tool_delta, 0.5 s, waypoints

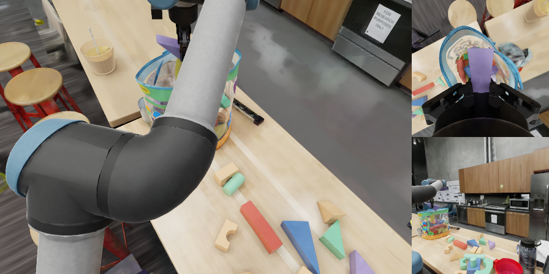R -65 451 679, -6 100 8, -11 -8 99, 30. Camera 790, 0 78 62, 100 0 0

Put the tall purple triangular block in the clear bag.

R505468592537508504470
